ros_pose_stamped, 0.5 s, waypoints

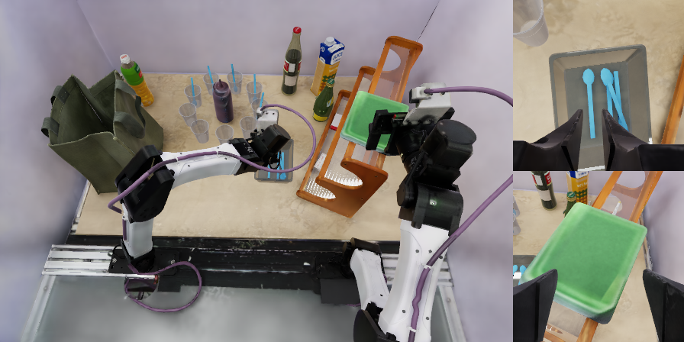R 254 -336 369, 97 -3 -24, 0 -100 9, 90. L 343 -63 101, 75 -17 -64, -11 -99 13, 20. Camera -144 -34 890, 46 1 -89, 2 -100 0
right_pose: {position: {x: 0.2543, y: -0.3355, z: 0.3687}, orientation: {x: 0.786, y: 0.027, z: 0.616, w: 0.037}}
right_gripper: {position: 0.0904}
left_pose: {position: {x: 0.3430, y: -0.0625, z: 0.1012}, orientation: {x: 0.906, y: -0.024, z: 0.415, w: 0.082}}
left_gripper: {position: 0.0197}

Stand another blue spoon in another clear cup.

right_pose: {position: {x: 0.2543, y: -0.3356, z: 0.3687}, orientation: {x: 0.786, y: 0.027, z: 0.616, w: 0.037}}
left_pose: {position: {x: 0.3309, y: -0.0663, z: 0.0483}, orientation: {x: 0.921, y: -0.012, z: 0.389, w: 0.025}}
left_gripper: {position: 0.0200}
